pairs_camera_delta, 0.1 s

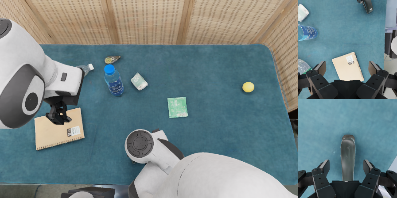R -17 221 788, 2 34 94, 40 86 -31, 67. L -241 20 600, 2 39 92, -8 92 -39, 85. Camera 879, 0 -38 -93

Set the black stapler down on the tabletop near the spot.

R: position x=+0 y=+14 z=+27 rotation rx=-2.4 ry=-0.4 rz=+0.6
